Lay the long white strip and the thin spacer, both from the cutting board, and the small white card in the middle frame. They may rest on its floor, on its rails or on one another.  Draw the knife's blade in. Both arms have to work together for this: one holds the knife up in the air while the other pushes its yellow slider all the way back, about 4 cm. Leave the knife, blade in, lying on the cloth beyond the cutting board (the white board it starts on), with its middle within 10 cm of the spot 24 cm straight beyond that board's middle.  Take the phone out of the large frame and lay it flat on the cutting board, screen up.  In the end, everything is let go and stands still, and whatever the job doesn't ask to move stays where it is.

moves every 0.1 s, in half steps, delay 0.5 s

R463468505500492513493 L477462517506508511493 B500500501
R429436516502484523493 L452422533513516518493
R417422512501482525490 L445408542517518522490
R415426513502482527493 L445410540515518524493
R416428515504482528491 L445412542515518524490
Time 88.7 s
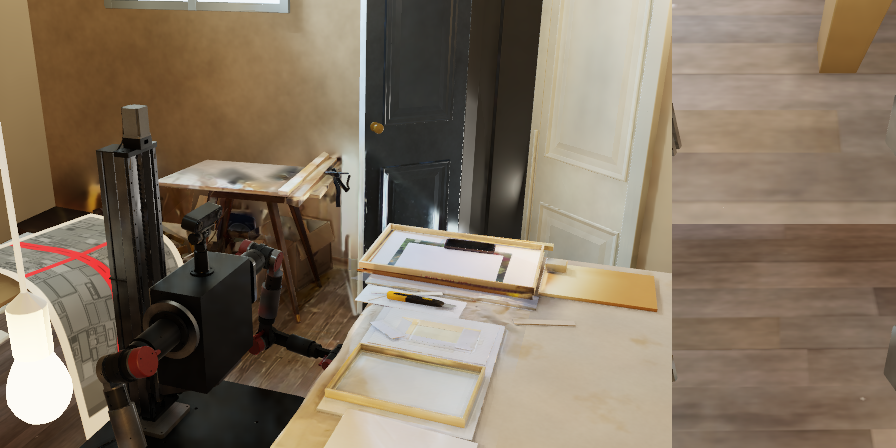C520 R504853585570566474464501407070e384816625 L559868776570567476467501406071e442818825 E500513

R418424514502482527493 L447408541515518522492
R417424512501482525490 L447408541516518520490
R417424512502482527492 L447406541516518520492
R416424510502482527490 L449406540515518522489
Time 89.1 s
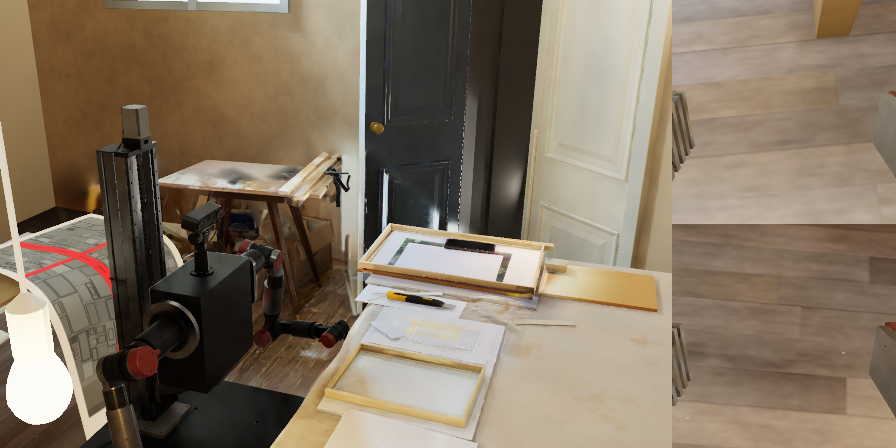C520 R491844587562576481473498404060e382815620 L551856782560577476458504409062e446816835 E500513

R416422510502482527493 L449406540515518522492
R417422512502482527490 L449404540517518522490
R419422511501482525492 L449404540516518520492
R424420509501482525490 L454402537514520520489
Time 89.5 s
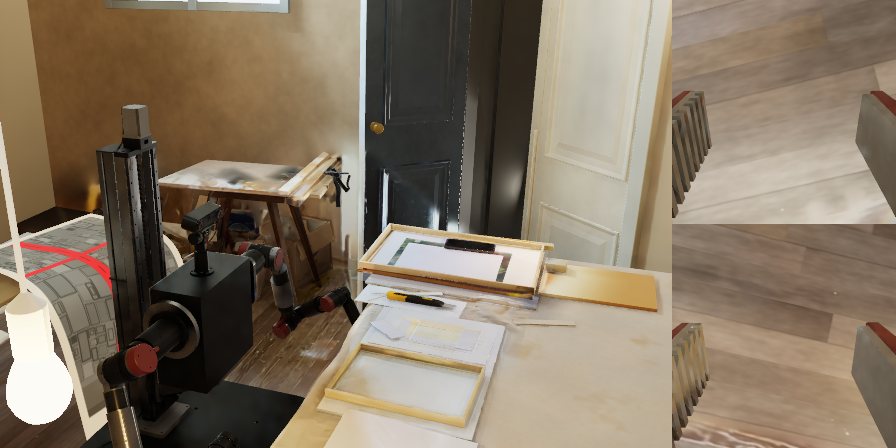C520 R473828589547588490487496401048e387810607 L539837791542588479446506416050e462810844 E500513

R433418508502482527493e520406416 L456404531515520522492
R447410507501486521494e495384395 L467396525512514515493e579408494
R451404501499488515500 L475394520507510508500e566396518
R470400500500494506500 L485394516503506503500
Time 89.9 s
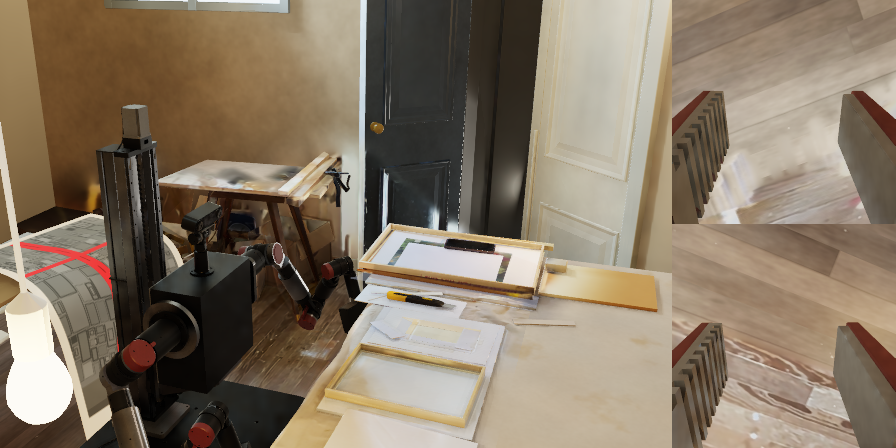C520 R455812592528596498501497400036e397800595 L528817800523596485434504425038e482799845 E500513

R483398500500498496500 L489390511
R494434500497500499500 L495432504e504412544
R497440499502500495500 L499430503e499402554
R500452500500500500500 L500450504
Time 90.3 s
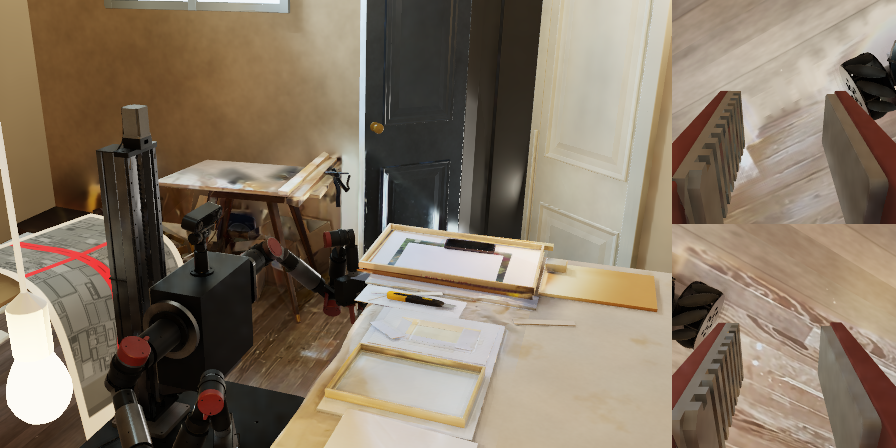C520 R440791594510599502515501401025e402779578 L518793807507600493425500434026e501780841 E500513

R501472502496500506500 L501478502
R501454502501498497500 L497448499e496422536
R500452500499498498500 L498450501e490412548
R501474502494500507500 L500480504
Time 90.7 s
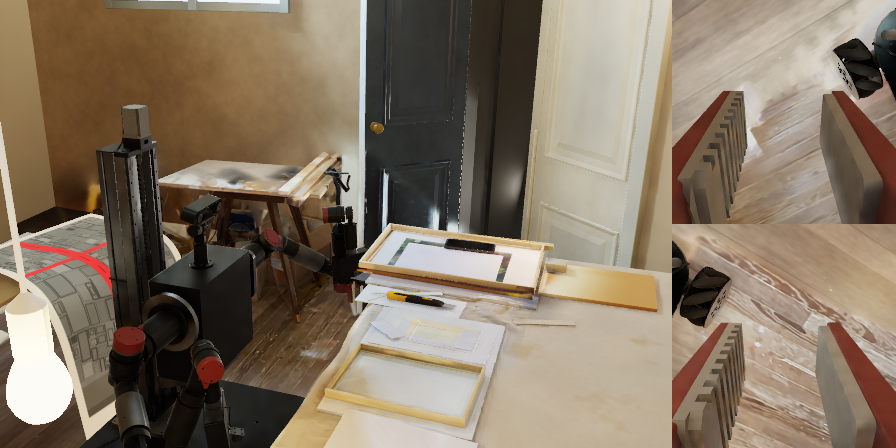C520 R436775594510599503516501401024e402762572 L516777809505600493424500436025e506763846 E500513

R501454502501500497500 L498450501
R500452500502500499500 L498450501e494428524
R500474500496500506500 L500480500e484450532
R501454502501500497500 L499450503
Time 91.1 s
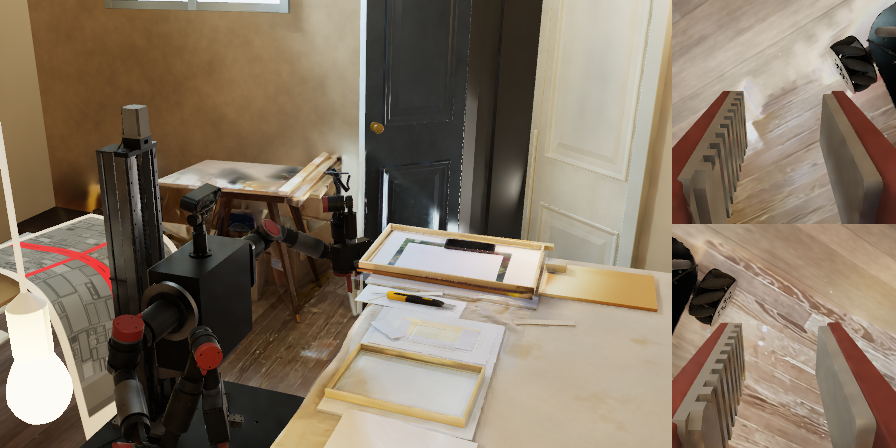C520 R436765594511599504516502401024e403753572 L516766809505600494424500435025e505748853 E500513

R501452502500500500500 L496452501
R501472502494500507500 L500478500
R500452500501498497500 L498448501e500436511
R500452500499498498500 L498448501e497434514
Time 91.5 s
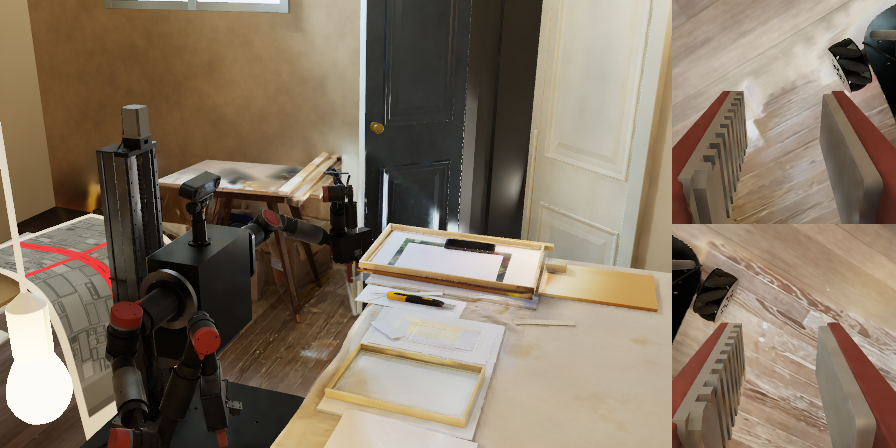C520 R436757594510599503516502401024e402744572 L516758809506600494424500435025e503736858 E500513

R501474502496500506500 L501478502
R501454502503500497500 L498448501
R500452500499500498500 L498450501
R500472500494500507500 L500478500
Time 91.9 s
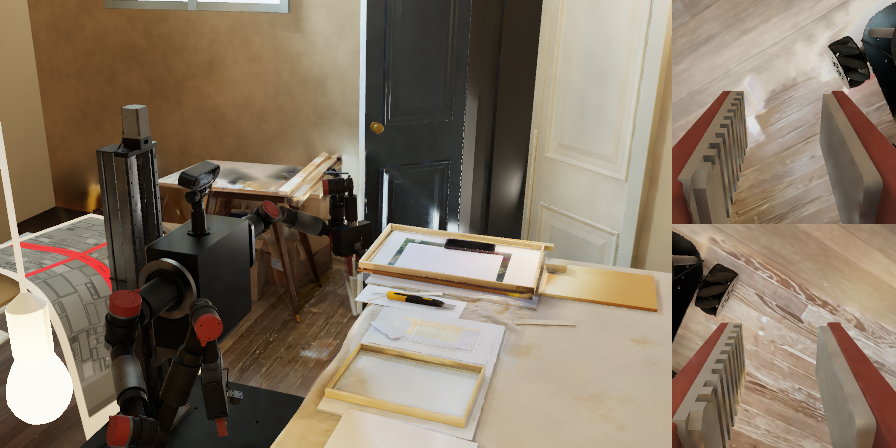C520 R436751594509600503516501401024e402738572 L516752810505600494424500435025e502729860 E500513

R501452502503500497500 L498448501
R501452502499500498500 L498450501
R500474500494500507500 L500478500
R500454500503498497500 L496450501
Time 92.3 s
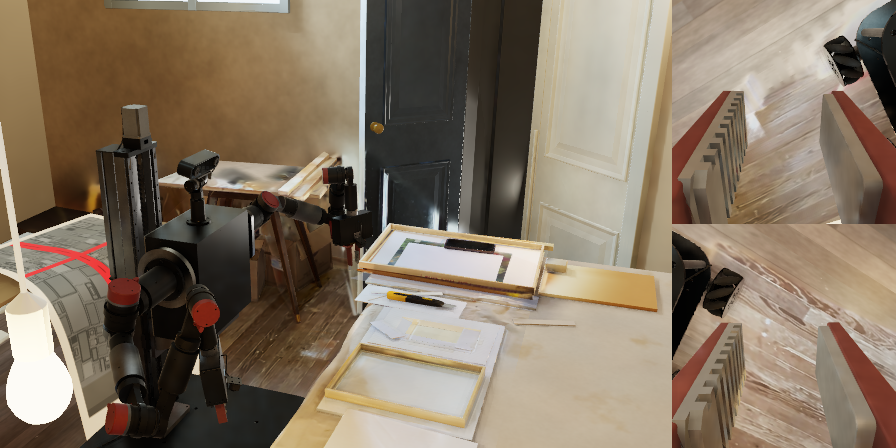C520 R436741594511599504516502401024e402729572 L516741810505600494424500435025e502716862 E500513

R501452502501500497500 L498450501e498442507
R501474502494500507500 L500480500e491466510
R501454502501498497500 L496450501
R500452500500500500500 L498450501
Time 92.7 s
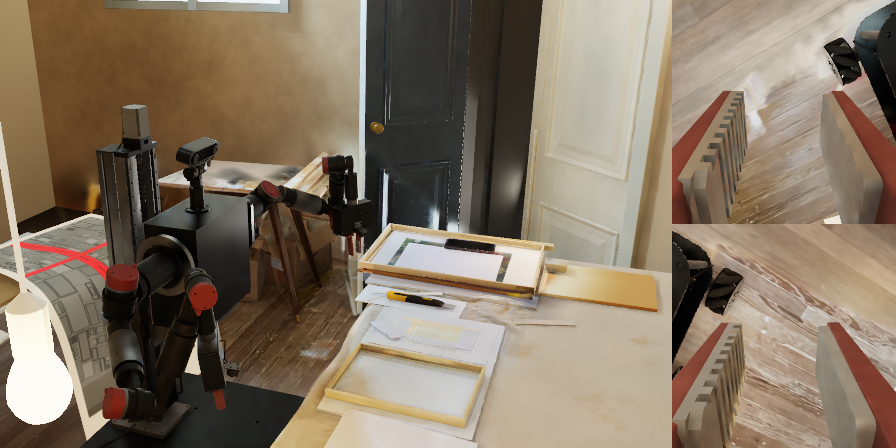C520 R436733594510599503516501401024e402720572 L516734810506600494424500435025e502708862 E500513

R500474500494500507500 L500480500
R501454502501500497500 L496450501
R501452502500500500500 L498450501
R501474502496500506500 L501478502
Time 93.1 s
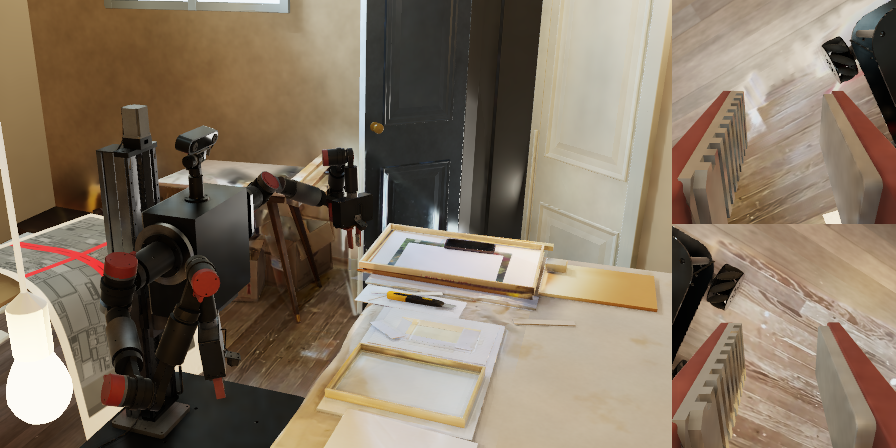C520 R436727594509600503516501401024e402713572 L516728809506600494424500435025e501701863 E500513

R500454500502500495500 L498448501
R500452500499500498500 L498452501
R500472500494500507500 L500478500
R501452502501498497500 L498448501
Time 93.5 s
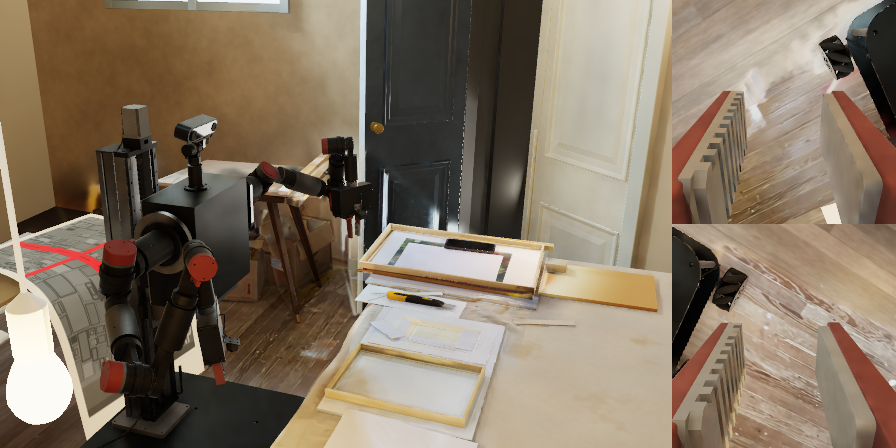C520 R436718594511599504517502401024e403705572 L516719809505600494424500435025e501692863 E500513

R501452502500498500500 L498450501
R501474502496500506500 L500478500
R500454500503500497500 L498450501
R500452500500500500500 L498452501
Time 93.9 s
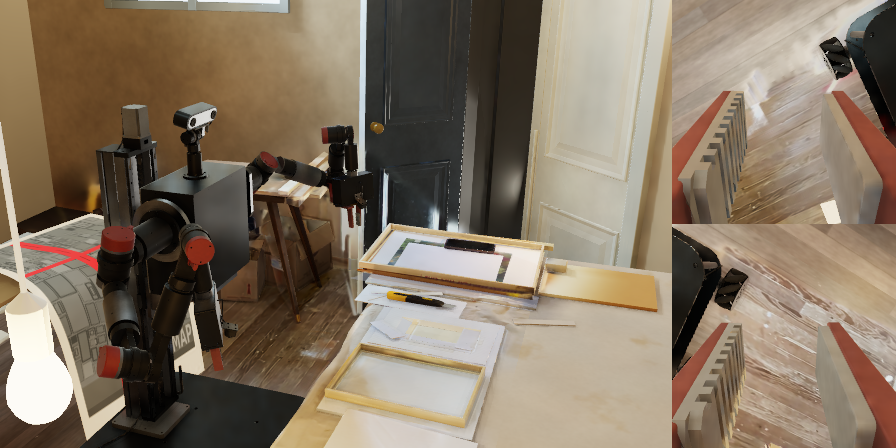C520 R436709593510599503516501401024e402696572 L516710810506600494424500435025e501683863 E500513

R501472502494500507500 L500478500
R501452502500500496500 L498448501
R500452500499500498500 L498450501
R500474500496500506500 L500478500
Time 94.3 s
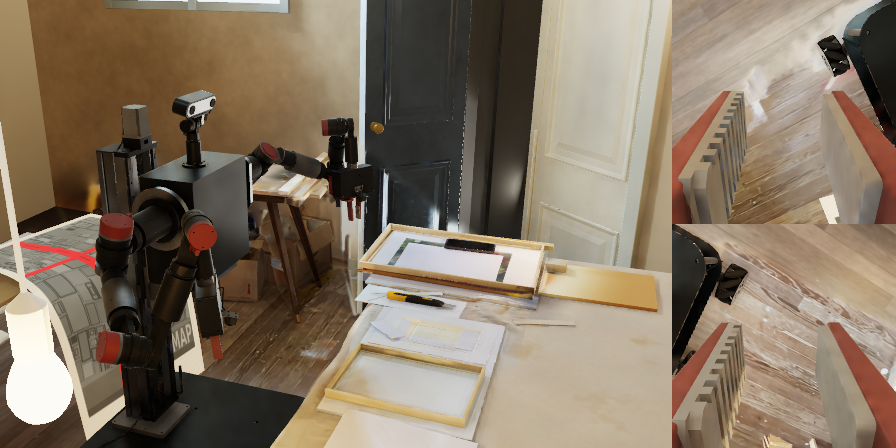C520 R436701594510599504516502401024e402688572 L516702809505600494424500435025e501676863 E500513

R501454502503498497500 L496450501e503444503
R501452502500500500500 L498450501e500442504
R501474502494500507500 L500478500
R500454500501498497500 L498450501
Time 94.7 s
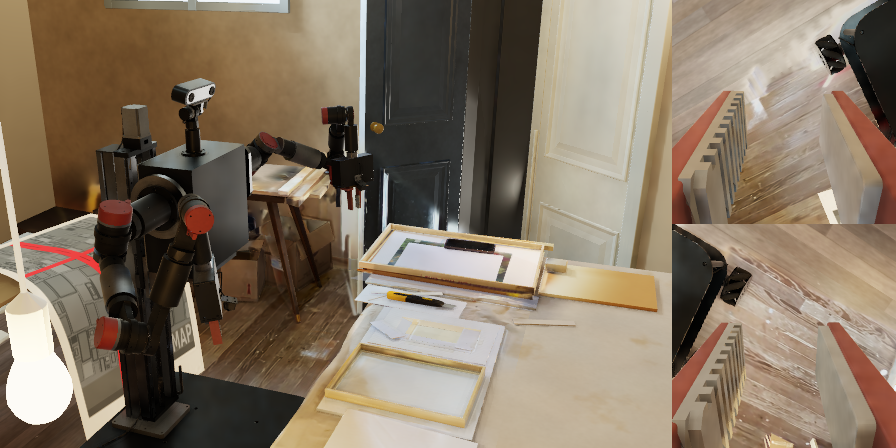C520 R436692594511599504516502401024e402680572 L516693810505600494424500435025e501667863 E500513

R500452500500500500500 L498450501
R501474502494500507500 L500480500
R501452502502500495500 L498448501
R500452500499500498500 L498450501
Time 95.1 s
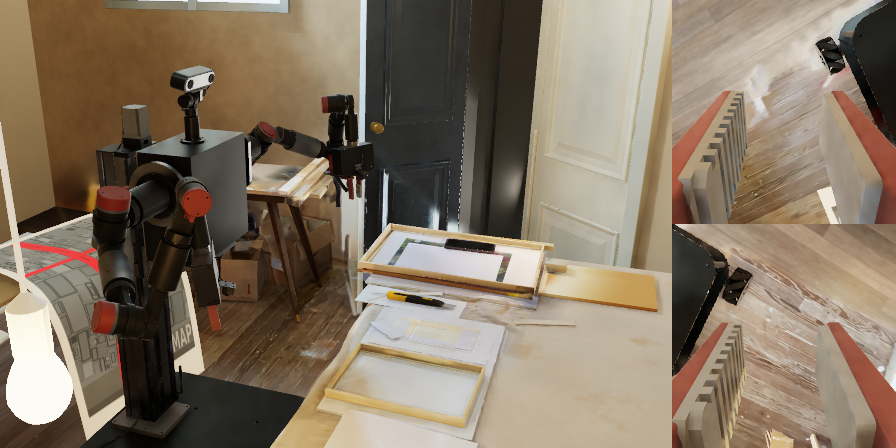C520 R436685594510599503516502401024e402672572 L516685810506600494424500435025e501657864 E500513

R500474500494500507500 L498480501
R501454502503500497500 L496450501
R501452502500500500500 L498452501
R501472502494500507500 L500478500
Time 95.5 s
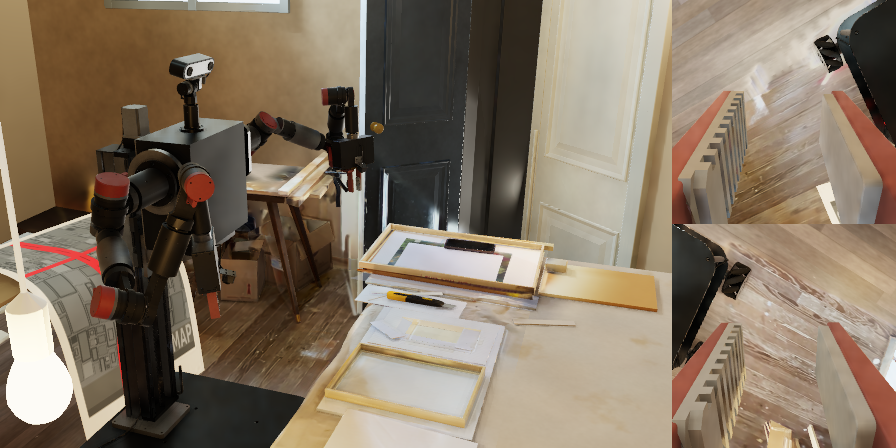C520 R436677594510599503517502401024e402664572 L516678809505600494424500435025e501650864 E500513

R500454500501498497500 L498450501
R500452500500498500500 L498450501
R501472502496500506500 L500478500
R501454502502500495500 L498450501
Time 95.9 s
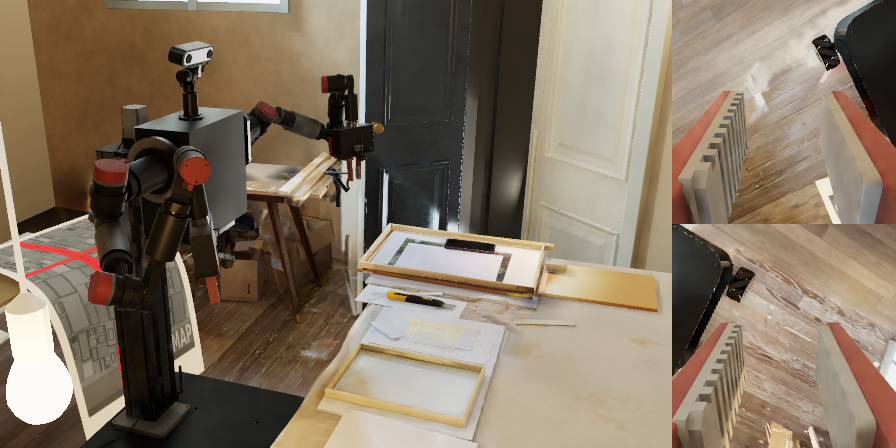C520 R436668594511599504516502401024e402656572 L516669810506600494424500435025e501641864 E500513

R500454500499500498500 L498450501
R500474500494500507500 L500478500
R501454502501500497500 L496450501
R501450502499500503500 L498450501
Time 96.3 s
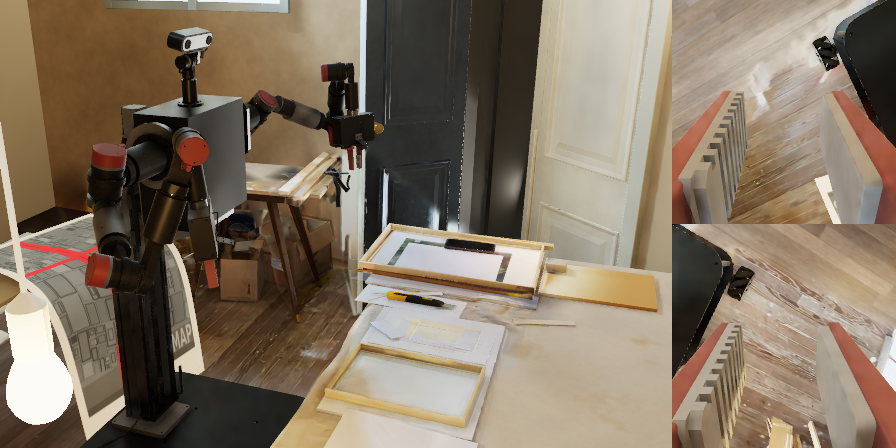C520 R436661593511599503516502401024e402648572 L516661810506600494424500435025e501634864 E500513

R500438500502500495500 L500430500
R501448502500500500500 L498448501
R501472502493500509500 L498480501
R501490502495498508500
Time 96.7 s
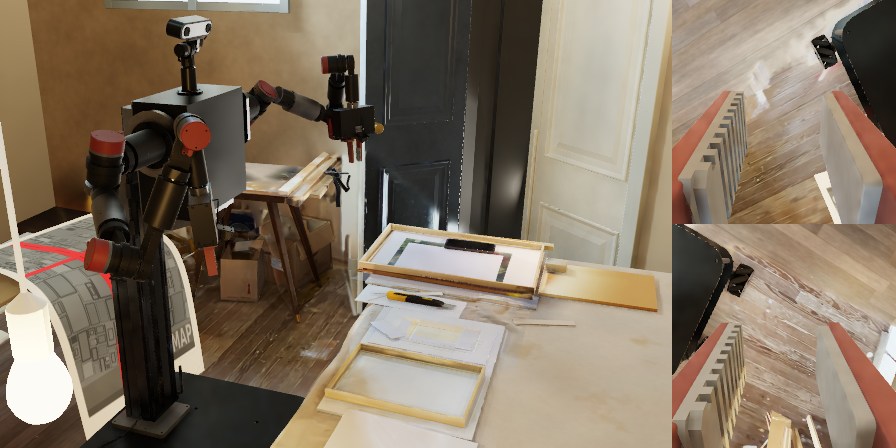C520 R436653594510599503516502401024e402639572 L516654810505600494424500435025e501626864 E500513

R500496500
hold
hold
hold
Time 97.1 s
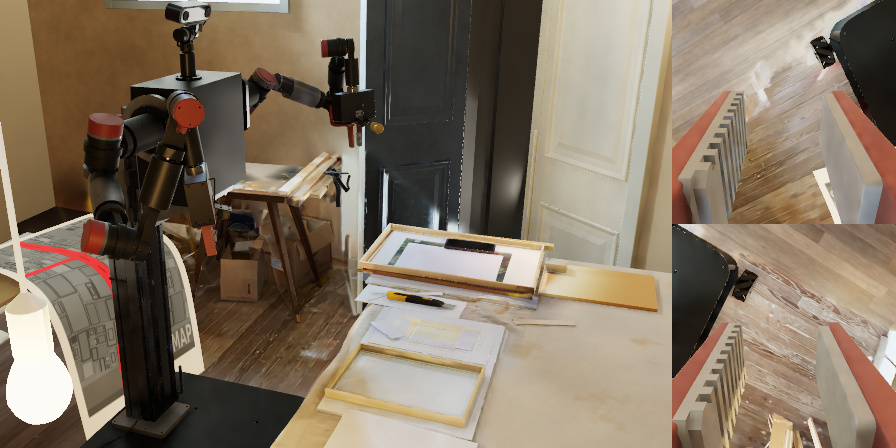C520 R436642594511599504516502401024e402630572 L516643810506600494424500435025e501616864 E500513

E500723
E500723
E500679
E500609
E500539
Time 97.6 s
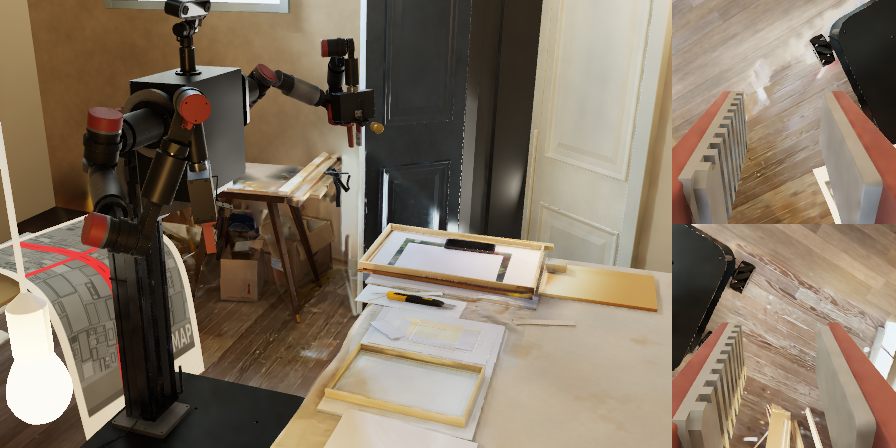C520 R436642594509600503516501401024e402628572 L516643810505600494424500435025e500615864 E500513

E500505
hold
hold
B504503500
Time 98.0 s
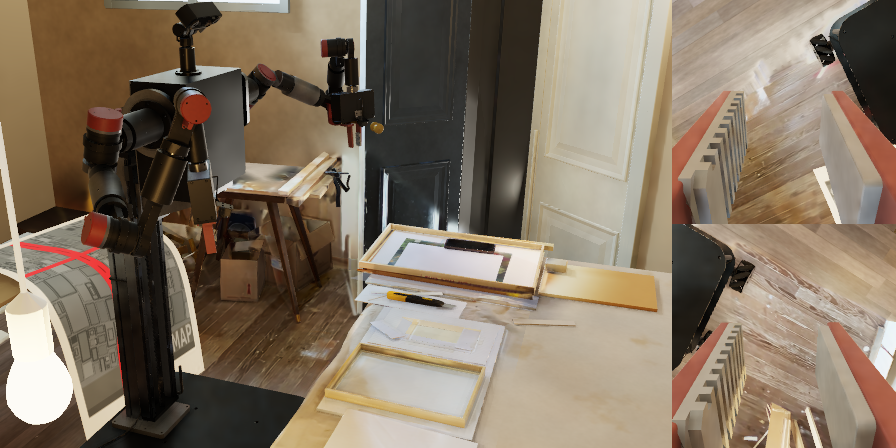C520 R436642594508600502516501401024e402628572 L516643810505600494424500435025e500615864 E500551

B507506500
B511510500
B513512500
B514513500
B514513500
B514512500
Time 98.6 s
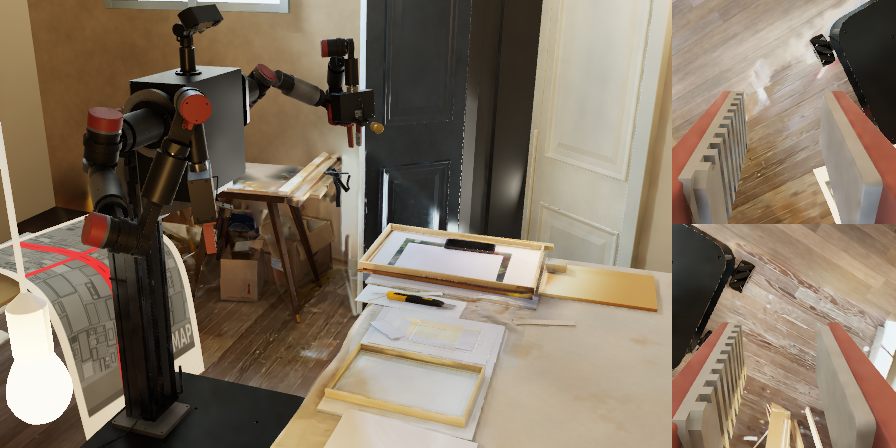C520 R436642594508600502516501401024e403628572 L516643810505600494424500435025e501615864 E500558

B514512500
B514512500
B514512500
B514513500
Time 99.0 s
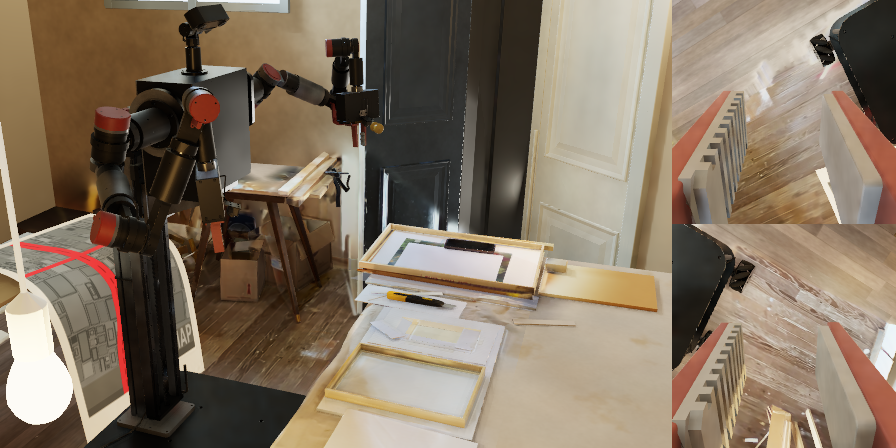C520 R440642595508600502516501401024e407628574 L520643811505600494424500435025e504615866 E500558

B514513500
B514513500
B515512500
B515512500
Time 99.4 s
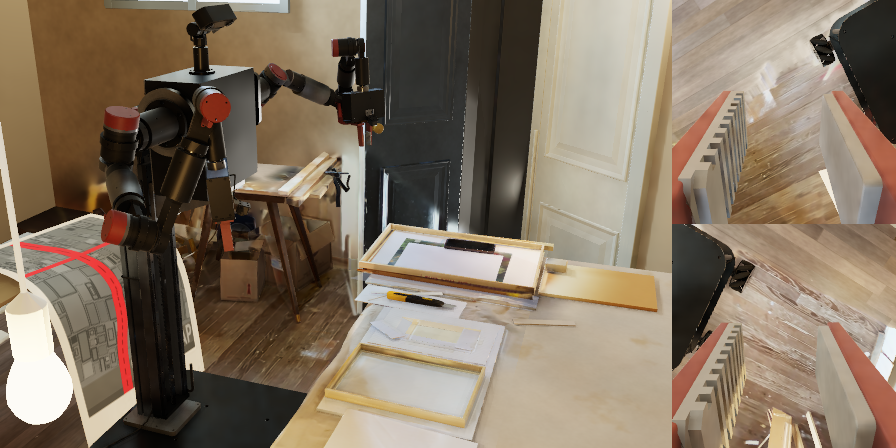C520 R444642597508600502516501401024e411628575 L524643813505600494424500435025e508615867 E500558

B514512500
B514512500
B514512500
B514512500
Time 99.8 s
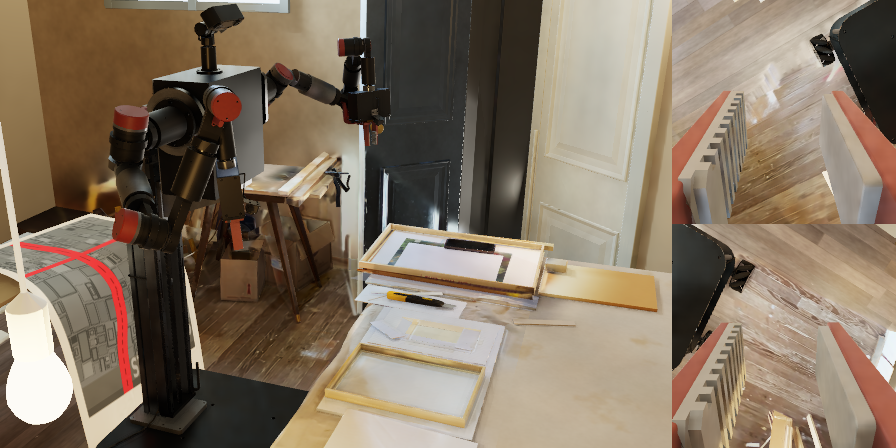C520 R449642599508600502516501401024e416628577 L529643815505600494424500435025e514615870 E500558

B514513500
B514513500
B514513500
B514512500
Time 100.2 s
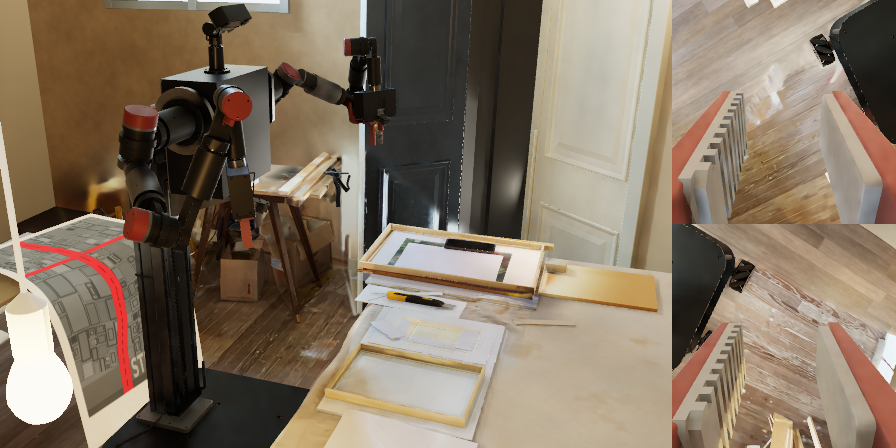C520 R454642601508600502516501401024e421628579 L534643817505600494424500435025e518615871 E500558

B514512500
B514512500
B514513500
B514513500
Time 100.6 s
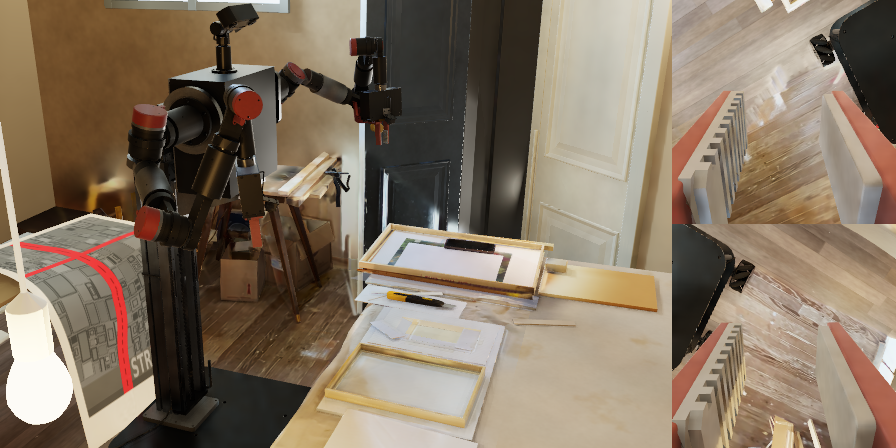C520 R459642602508600502516501401024e425628581 L538643818505600494424500435025e523615873 E500558

B514513500
B514512500
B514512500
B514512500
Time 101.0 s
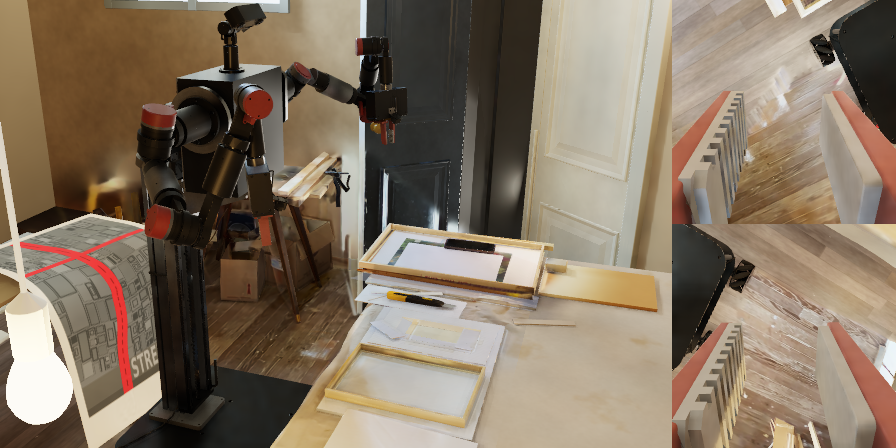C520 R463642604508600502516501401024e430628582 L543643820505600494424500435025e528615875 E500558

B514512500
B514513500
B514513500
B514513500
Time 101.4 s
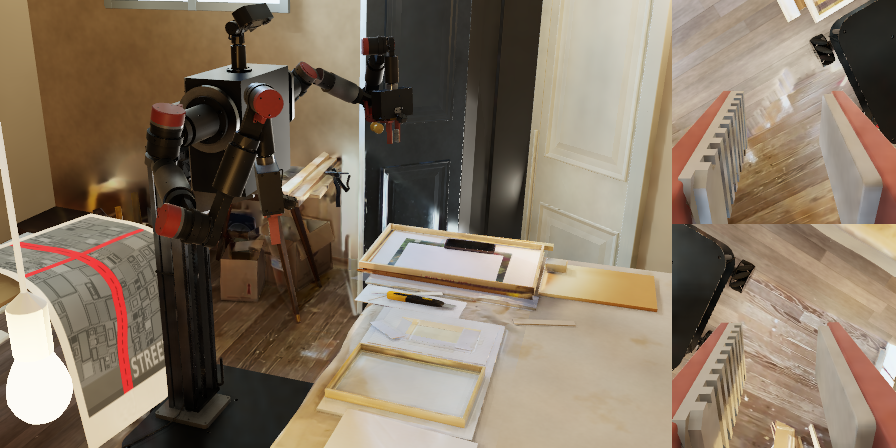C520 R468642606508600502516501401024e434628584 L548643822505600494424500435025e532615877 E500558

B514512500
B514512500
B514512500
B514512500
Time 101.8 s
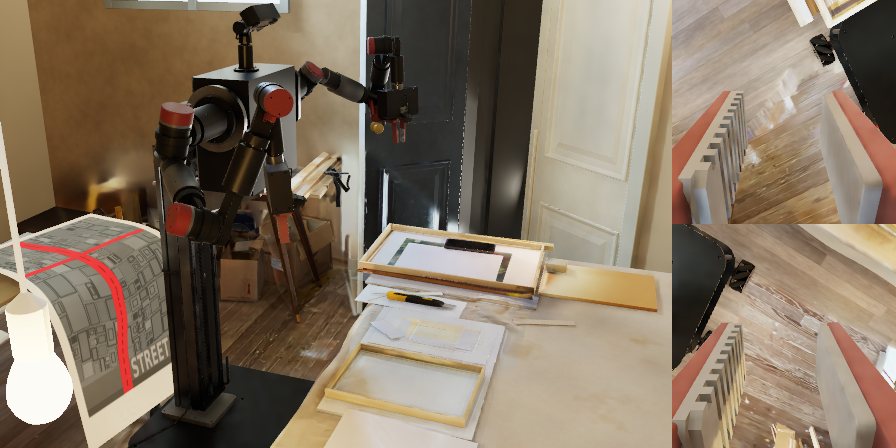C520 R472642608508600502516501401024e439628586 L552643824505600494424500435025e537615878 E500558

B514513500
B515513500
B515513500
B515512500
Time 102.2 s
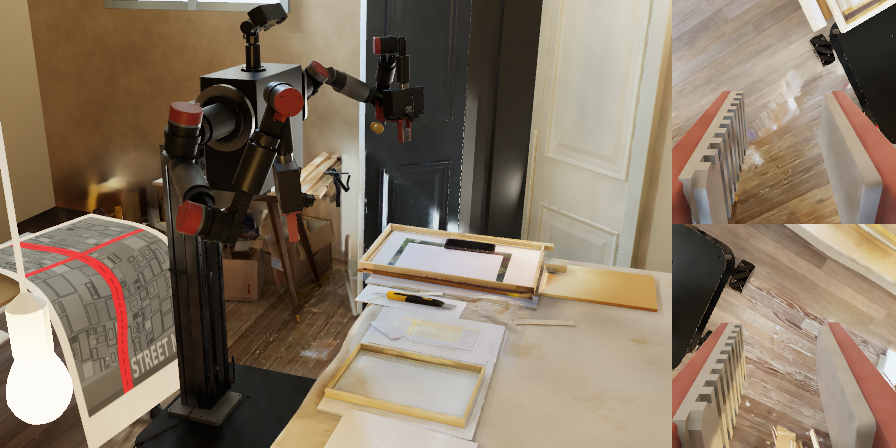C520 R477642610508600502516501401024e444628588 L557643826505600494424500435025e541615880 E500558

B514512500
B514512500
B514512500
B514512500
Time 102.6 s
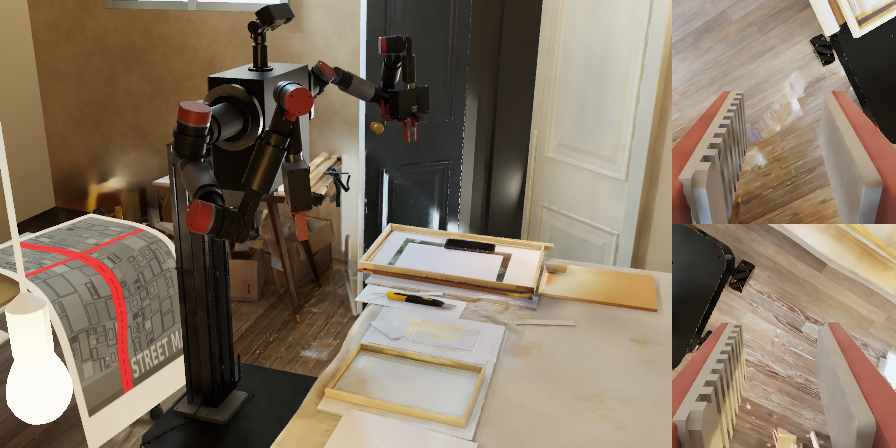C520 R481642611508600502516501401024e448628589 L561643827505600494424500435025e545615882 E500558

B514513500
B514513500
B514513500
B514512500
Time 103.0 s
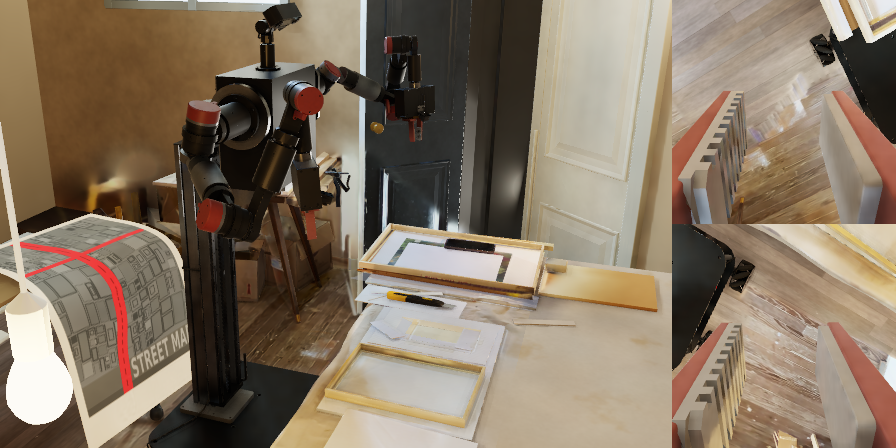C520 R486642613508600502516501401024e453628591 L566643829505600494424500435025e551615884 E500558

B514512500
B514512500
B514512500
B514513500
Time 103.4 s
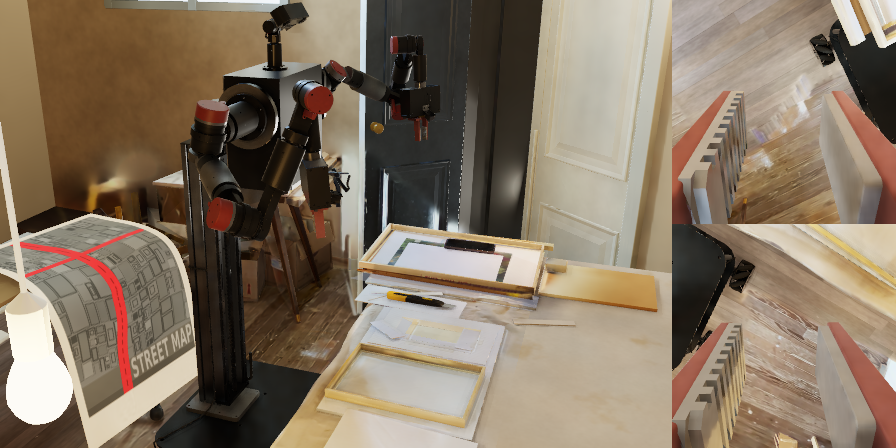C520 R491642615508600502516501401024e458628593 L571643831505600494424500435025e555615885 E500558

B514513500
B514513500
B514513500
B514512500
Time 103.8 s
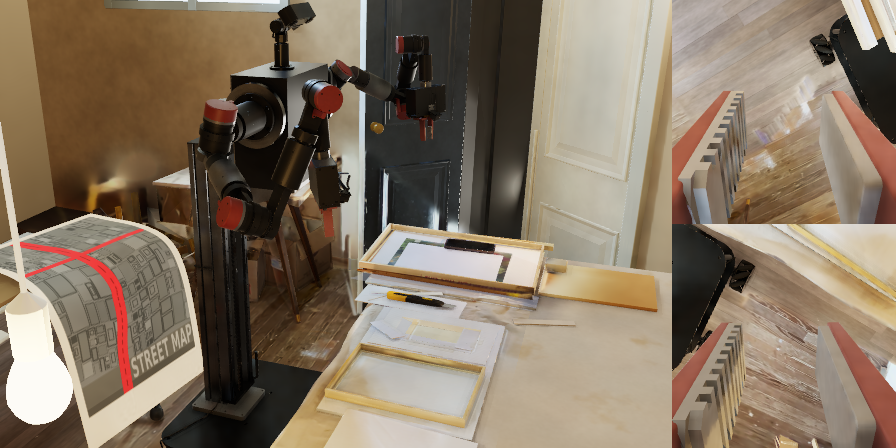C520 R496642617508600502516501401024e462628595 L575643833505600494424500435025e560615887 E500558

B514512500
B514512500
B514512500
B514512500
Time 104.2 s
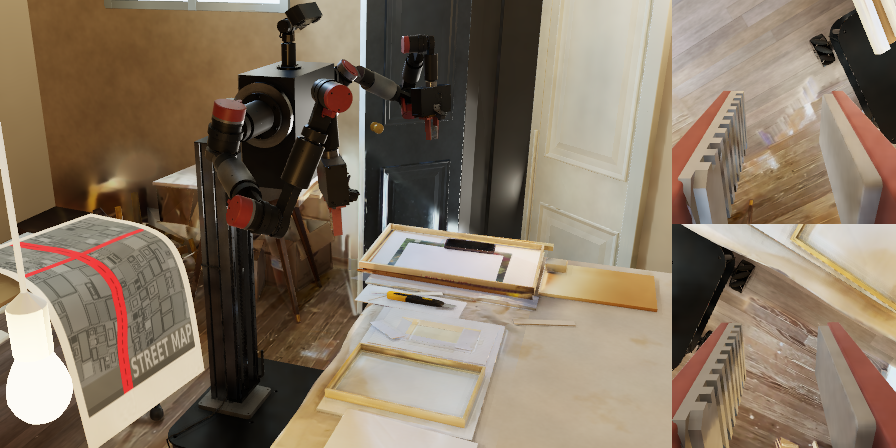C520 R500642618508600502516501401024e466628596 L579643834505600494424500435025e564615889 E500558

B514513500
B514513500
B514513500
B514512500
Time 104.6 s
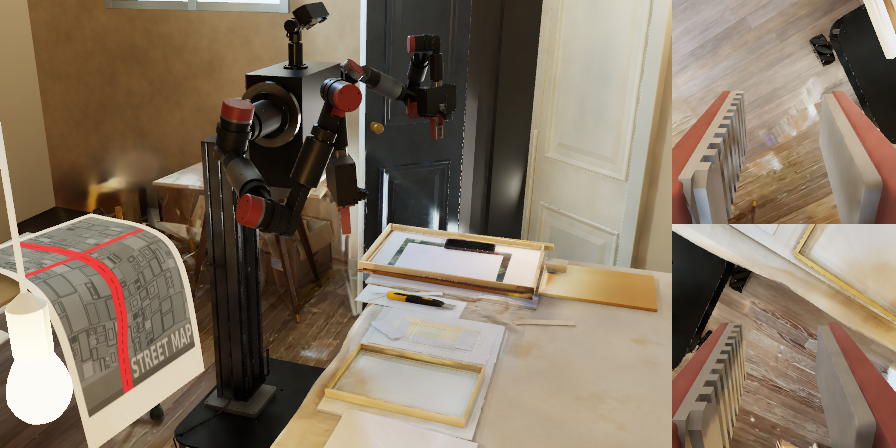C520 R505642620508600502516501401024e471628598 L585643836505600494424500435025e569615891 E500558

B514512500
B514512500
B514512500
B515513500
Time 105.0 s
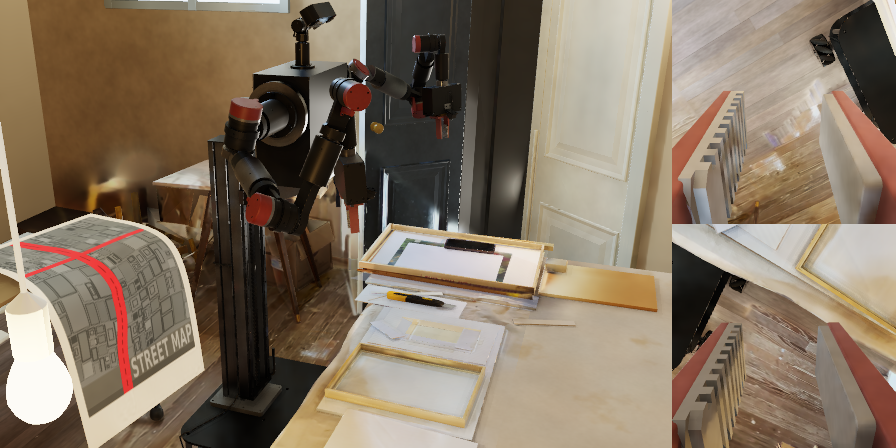C520 R510642622508600502516501401024e476628600 L589643838505600494424500435025e574615893 E500558

B511509500
B507506500
hold
hold
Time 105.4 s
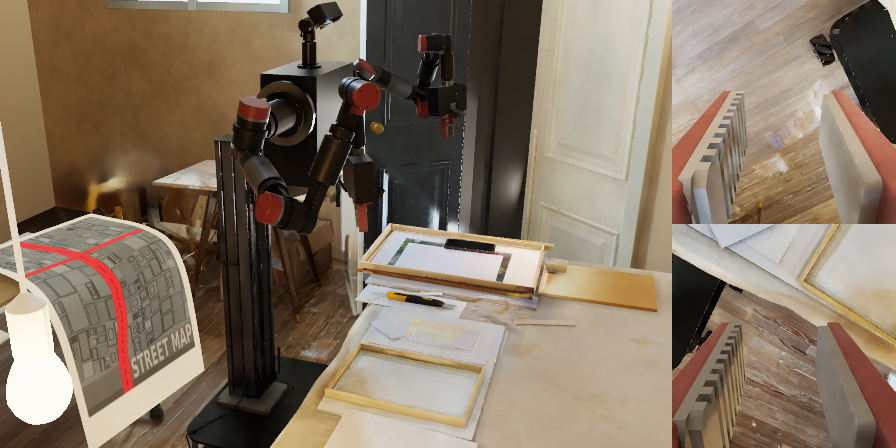C520 R514642624508600502516501401024e480628602 L593643840505600494424500435025e578615894 E500558

hold
hold
R511516511e505508507
R537564542498496507500e516536526
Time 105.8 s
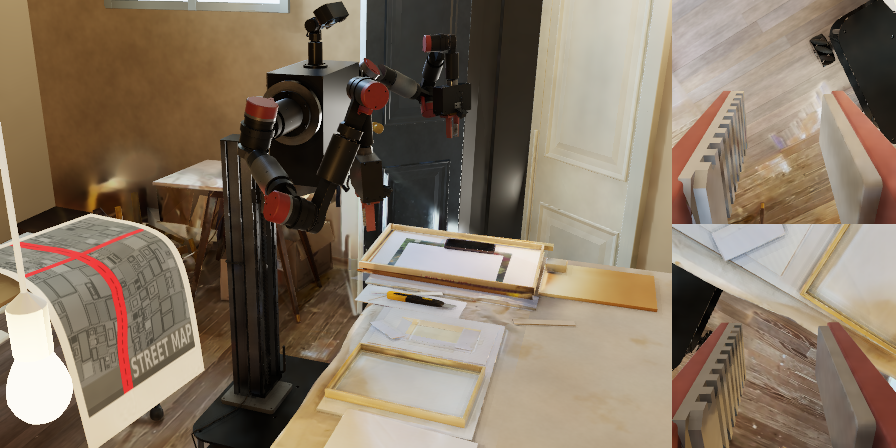C520 R518642625508600502516501401024e484629604 L597643841505600494424500435025e582615896 E500558

R558628585495488515500e528570552
R559678628494480517500e526598576
R540704662496472512500e514612595
R512702686498466507500e498614608
R485670687503464501500e484598606
R472624664505468496500e478574589
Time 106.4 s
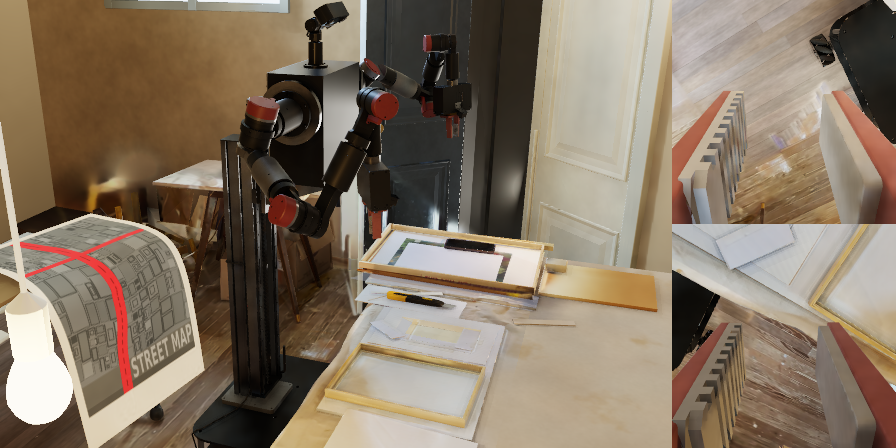C520 R523652631505600501518500402024e486634608 L597643841505600494424500435025e582615896 E500558

R474570602503482497500e482542556
R490524542502492499500e494516524
R499504509
hold
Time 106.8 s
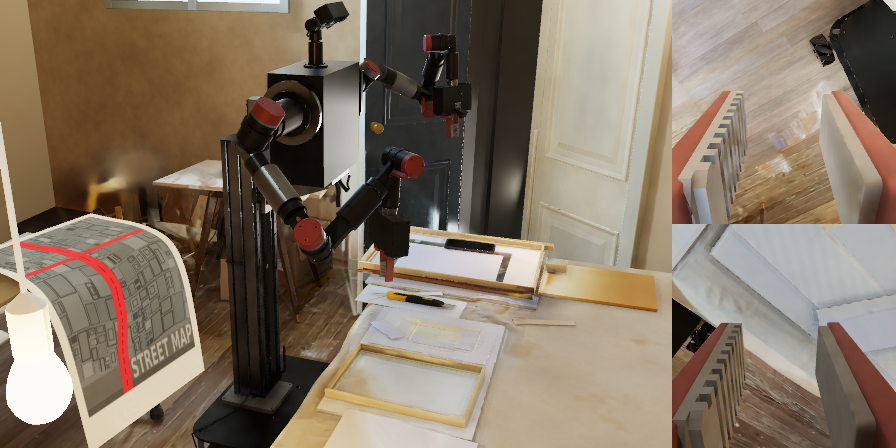C520 R530693666497600498538499407024e489655626 L597643841505600494424500435025e582615896 E500558

hold
hold
R501502502
R501506504
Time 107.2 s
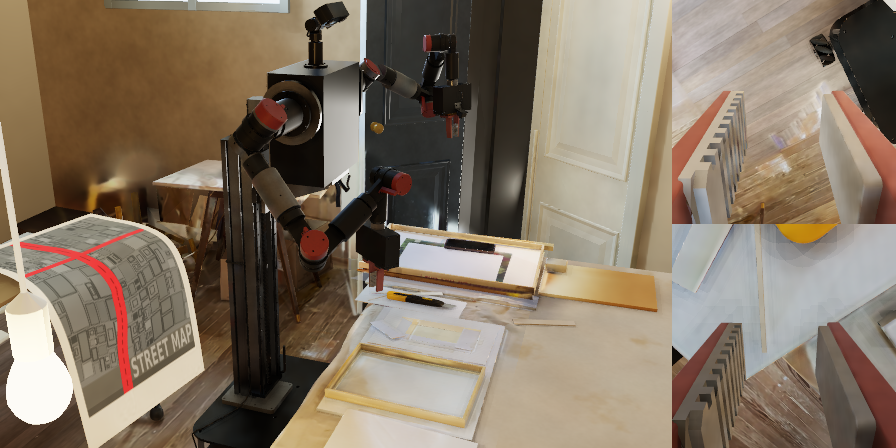C520 R526706684499600500549501413024e486664637 L597643841505600494424500435025e582615896 E500558

R501506504
R500506506
R500506506
R500506506
R499504503
R501504502
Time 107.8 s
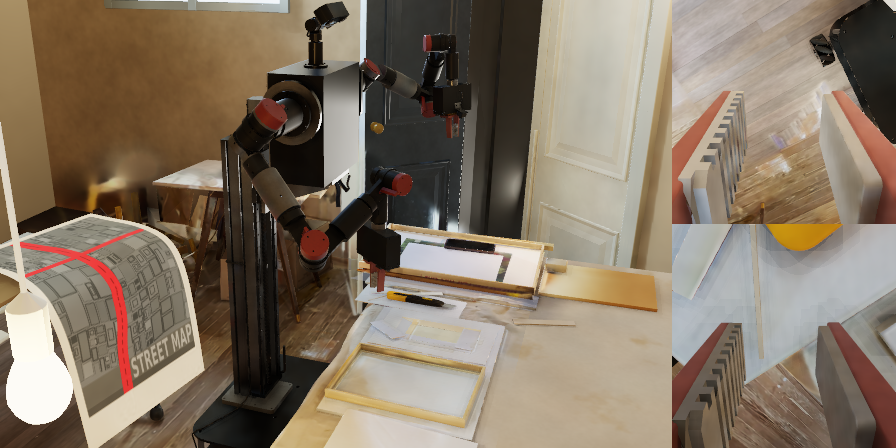C520 R527707684499600500549500413024e486664638 L597643841505600494424500435025e582615896 E500558

R501508502500498500500
R499508503
R501508502
R501508502
